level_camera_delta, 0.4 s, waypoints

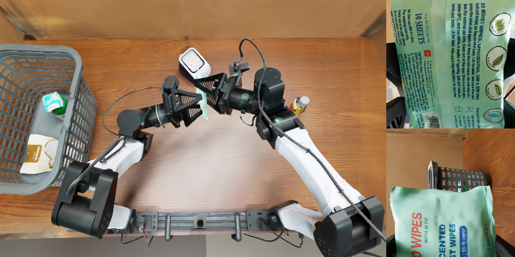R 24 592 317, -90 23 36, 23 97 -3, 71. L 22 591 276, 96 -21 18, -21 -98 1, 76. Camera 896, 0 95 33, 100 0 0

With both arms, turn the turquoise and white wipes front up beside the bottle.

R501499501503499500497 L499499501499499500518
